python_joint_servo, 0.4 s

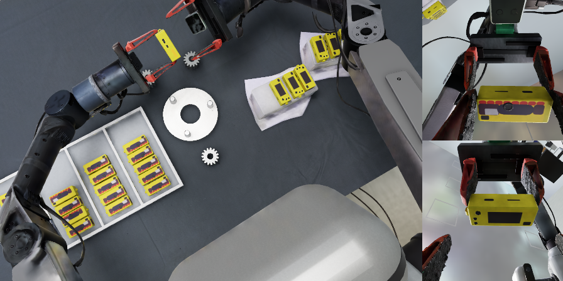R joints 18 156 -140 97 -86 34, 520 -133 237, -15 97 19, -85 -3 -52, 85. L joints -18 171 -128 -98 52 -29, 529 -83 219, -3 -99 12, 85 4 52, 60. Camera 217 8 919, 15 -10 -98, -55 -84 0
right.servo_j([0.319, 2.717, -2.438, 1.687, -1.496, 0.595])
right.gripper.move(0.085)
left.servo_j([-0.310, 2.992, -2.242, -1.703, 0.902, -0.503])
left.gripper.move(0.060)

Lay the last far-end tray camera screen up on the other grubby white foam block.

right.servo_j([0.317, 2.772, -2.449, 1.682, -1.463, 0.591])
right.gripper.move(0.087)
left.gripper.move(0.047)
